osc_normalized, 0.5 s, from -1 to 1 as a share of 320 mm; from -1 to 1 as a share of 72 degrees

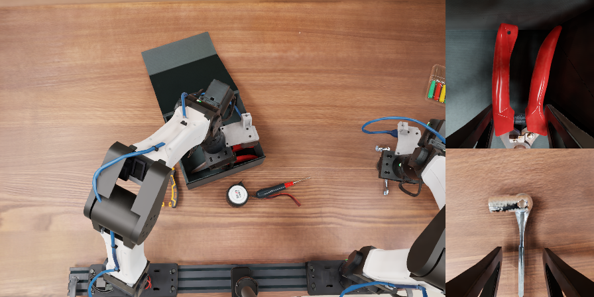R 257 -375 16, 24 -3 -97, -18 -98 -1, 41. L 287 34 28, -11 -32 -94, -94 -26 20, 49. Camera 30 57 935, 29 -2 -96, -2 -100 1

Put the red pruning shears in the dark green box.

[-0.001, 0.001, -0.002, -0.001, 0.003, 0.001, 0.15, -0.001, 0.000, -0.001, 0.000, -0.002, 0.003, 0.90]
